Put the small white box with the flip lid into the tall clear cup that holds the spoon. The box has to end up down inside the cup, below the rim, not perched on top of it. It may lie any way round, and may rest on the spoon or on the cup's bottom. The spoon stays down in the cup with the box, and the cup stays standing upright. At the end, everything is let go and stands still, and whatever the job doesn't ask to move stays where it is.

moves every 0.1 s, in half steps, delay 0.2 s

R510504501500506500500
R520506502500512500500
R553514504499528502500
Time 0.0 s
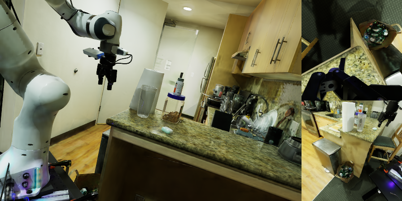C511 R456550492505599510433496574088e397468381

R585522509499542502500
R627530516499558504500
R655534520496568505500
R676536527496578507500
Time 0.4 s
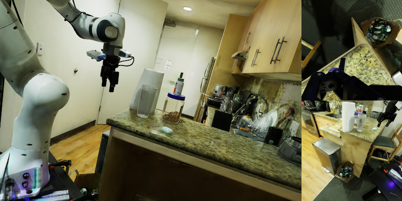C511 R461552492505599509443496582088e398467385

R686536530496586507500
R691538534495592509500
R690538536495596509500
R690542536495596509500
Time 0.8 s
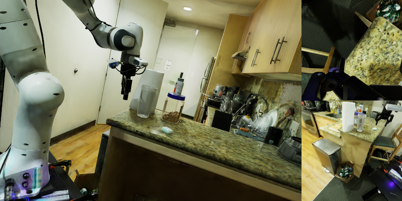C511 R485557493506600506479495598088e407462399

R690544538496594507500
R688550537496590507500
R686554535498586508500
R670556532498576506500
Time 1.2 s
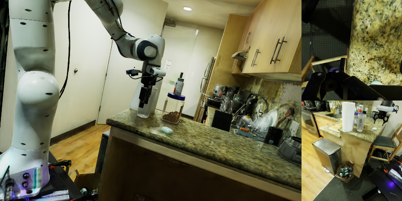C511 R510563496503600502526497596088e426461414

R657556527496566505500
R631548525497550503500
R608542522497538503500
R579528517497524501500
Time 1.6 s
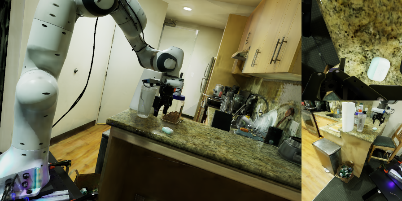C511 R533571499501600501560499580088e446466423

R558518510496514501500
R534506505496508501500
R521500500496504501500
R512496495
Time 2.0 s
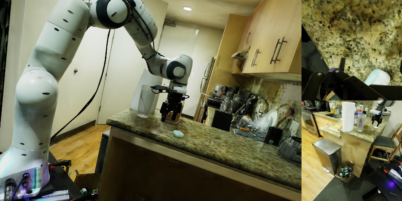C511 R544576502500600502569499573088e456472428

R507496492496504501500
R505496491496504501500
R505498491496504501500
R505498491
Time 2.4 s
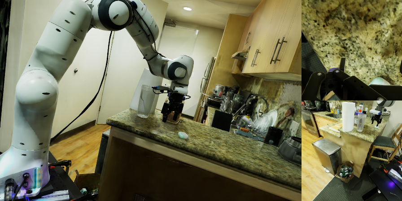C511 R546576502500600502569498572088e458472429

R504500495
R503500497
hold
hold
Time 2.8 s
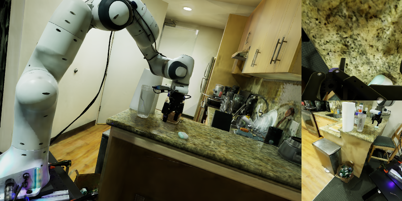C511 R546576501500600500570500571088e458473429

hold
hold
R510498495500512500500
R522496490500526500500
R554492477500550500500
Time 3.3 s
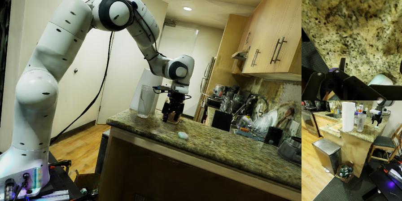C511 R547576501500600500571500571088e458473429

R579490469500568500500
R589496465499578502500
R589504470501580503500
R566512483503562503500
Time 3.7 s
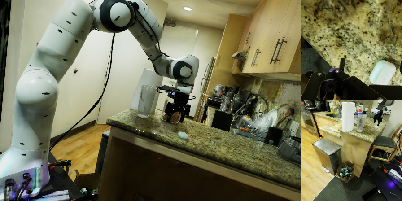C511 R554574497501600499586500551088e460474429

R545516498503544503500
R520512509505524504500
R506504514505512504500
R499500516506506502500
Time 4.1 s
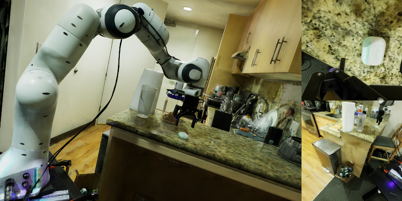C511 R565576491501600497597500523088e466478430

R495496515506504502500
R493496515506502502500
R493498515505502504500
R494498511
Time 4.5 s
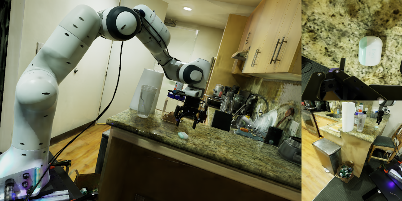C511 R566576491501600497598500519088e467479431

R496500507
hold
hold
hold
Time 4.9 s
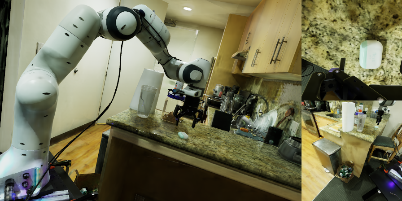C511 R565576493500600499598500518088e467479431

hold
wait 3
R503512497500498500486
R508524494500498500486
R511544493501496498488
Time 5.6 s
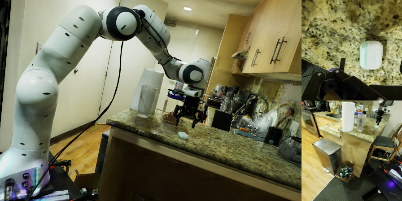C511 R565576493499600499598501518087e467479431

R513562494
R511560497
R509552499
R504534499
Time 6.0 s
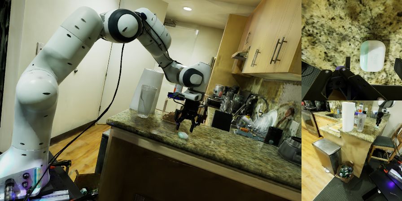C511 R566580492498600498598502519073e468480432

R503516499
R501504498504498495460
R501500498504498495460
R501500498503498497460
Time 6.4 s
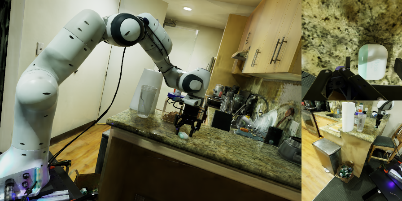C511 R567587492498600498598502519072e471483433

R497500497503498497460
R495500496503498499460
R494500494503500499460
R494500494500500500460
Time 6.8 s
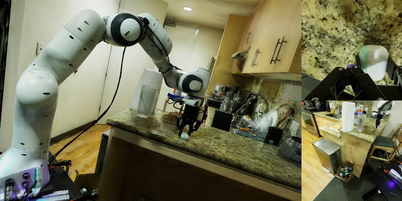C511 R568587493500600499598501520045e470483433

R494500494499500502460
R495500496
hold
hold
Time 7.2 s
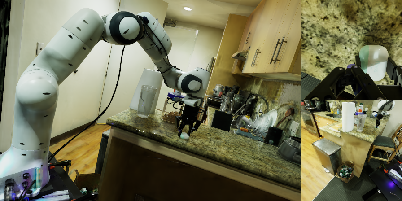C511 R567587492500600500598500520044e470482432

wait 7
R497488501
R499476502
R496440507
R494406513
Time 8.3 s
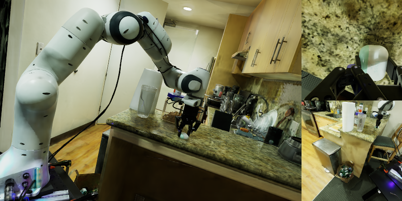C511 R566587491499600500598501520044e469481432

R478364529499490496490
R465336543498480493490
R446332556495464488490
R437336564492452485490
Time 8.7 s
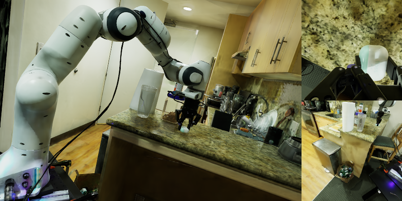C511 R564576493498600499597502523044e466478431

R429356565487438481490
R426370569484430478490
R419388575482420477490
R416400580481416475490
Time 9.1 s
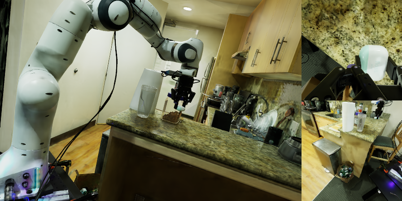C511 R552552503503600498589498546044e456472430

R407416588481414475490
R401426592483414476490
R393442598483416476490
R386456600485420476490
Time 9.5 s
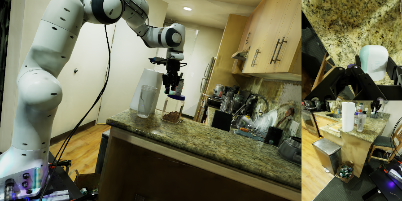C511 R536538517515599495560495580044e447469430

R392472594486428477490
R400482588488436479490
R424490572492450480490
R444494562495460484490
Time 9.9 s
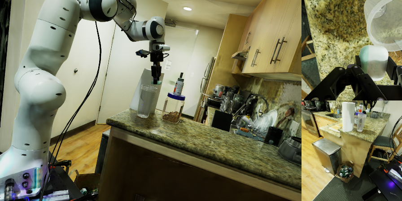C511 R516532533524597496523498597044e441467431

R471494545499476485490
R488494536500486487490
R507494525502494488490
R515494519503496490490
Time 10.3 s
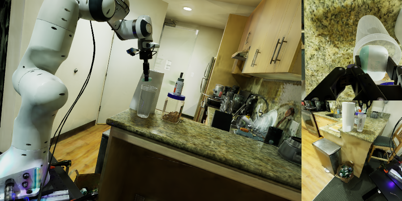C511 R504532541528596497505502600044e438467433

R520494517503498490490
R520494517503498490490
R520494517503498490490
R520494517505498491490
R515496518504498493490
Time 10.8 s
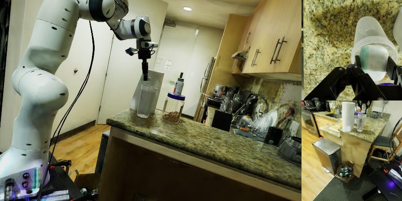C511 R503532542529596497503502600044e438467433

R510498514
R506500508
R504500506
hold
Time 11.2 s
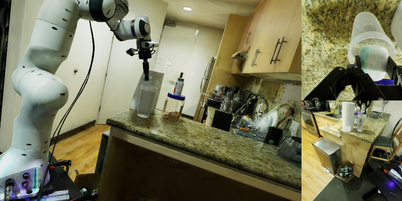C511 R505531543532595499502501600044e438467433

hold
hold
hold
hold
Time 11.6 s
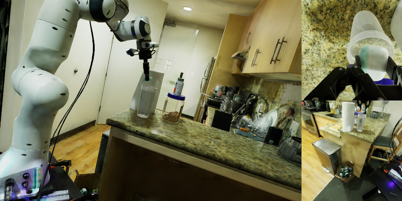C511 R505531544533594499501500600044e438467433

R505508504
R513518506
R525544508
R533566508
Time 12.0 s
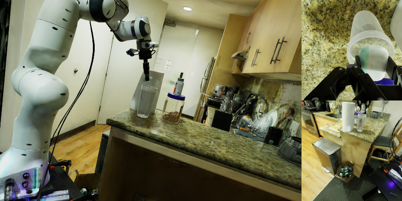C511 R506532544533594499502500600044e438467434

R534578505
R532582500
R523568495
R515552492
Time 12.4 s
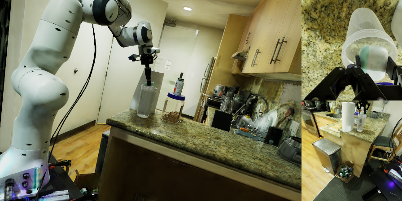C511 R510540546533594499502500600044e441469436

R508536488
R506528487
R504518487
R502512488
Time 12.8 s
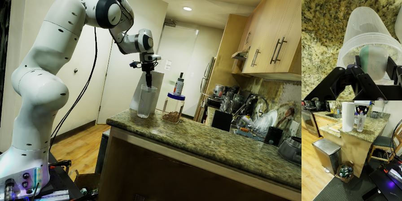C511 R513547547532595499502500600044e443470438

R500508487
R499506489
R499506489
R497504489
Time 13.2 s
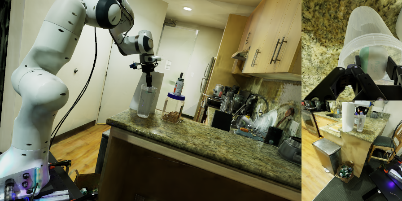C511 R514549546533594499502500600044e443471438

R495504490
R495504490
R496502492
R495502496
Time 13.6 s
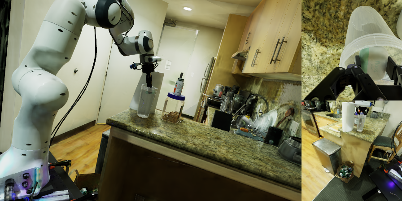C511 R514549546533594500502500600044e443470438

R496502499
R496502501
R496502499
hold
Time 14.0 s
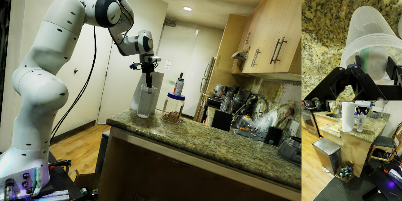C511 R514549545533594499502500600044e443470437

hold
R498502499499500502514
R500502500499500502509
R500502500499500502509
R498504499
R498506499
